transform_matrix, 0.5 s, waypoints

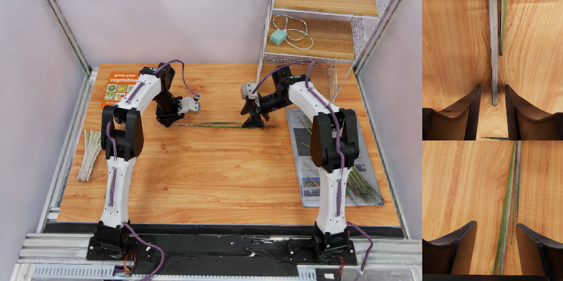R 429 -82 91, -6 86 -51, 99 11 6, 46. L 465 198 16, -2 -25 -97, -100 1 2, 23. Camera -168 8 960, 50 2 -86, 2 -100 -2
right matrix: -0.109 0.992 -0.063 0.429 0.505 0.110 0.856 -0.082 0.856 0.062 -0.513 0.091; gripper: 0.046
left matrix: -0.008 -1.000 -0.022 0.465 -0.969 0.013 -0.247 0.198 0.247 0.019 -0.969 0.016; gripper: 0.023

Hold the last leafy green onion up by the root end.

right matrix: -0.110 0.992 -0.058 0.429 0.512 0.106 0.852 -0.082 0.852 0.064 -0.520 0.091
left matrix: 0.000 -1.000 -0.018 0.465 -0.972 0.004 -0.235 0.198 0.235 0.017 -0.972 0.016; gripper: 0.004
